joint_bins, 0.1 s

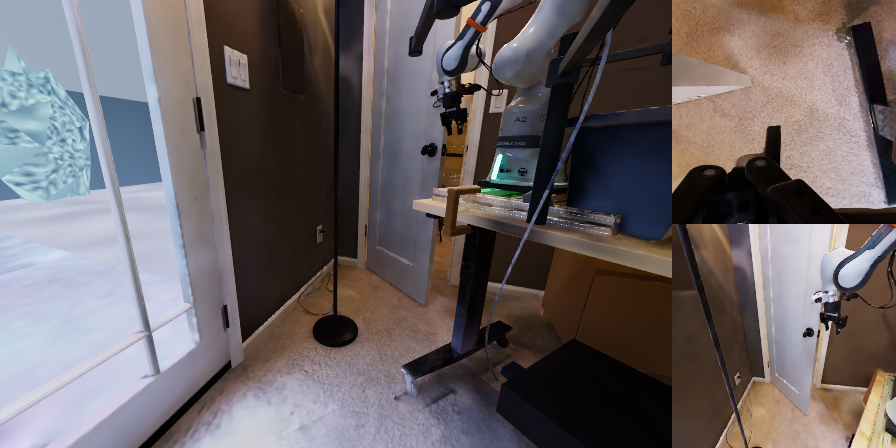R joints -3 -22 -10 -159 -27 134 -70, 344 -129 966, -6 -26 -96, -98 21 1, 63. Camera -504 904 903, 85 -44 -28, -46 -89 0

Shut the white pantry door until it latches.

128 140 138 137 118 123 149 184
